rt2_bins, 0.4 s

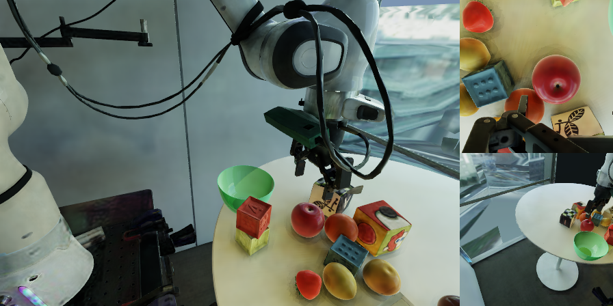R 541 -68 133, 0 -3 -100, 1 100 -3, 87. Camera 226 -362 429, 33 81 -48, 93 -36 2

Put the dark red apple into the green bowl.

0 130 123 128 128 128 128 1
